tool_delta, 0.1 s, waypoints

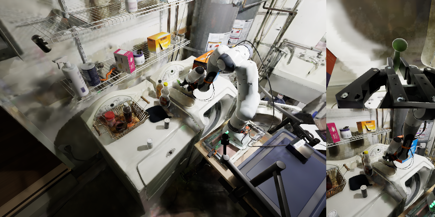R 209 960 1181, -28 84 46, -85 0 -52, 13. Camera 988, 2 74 67, 100 -2 0

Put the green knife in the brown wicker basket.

R472542423501498502487
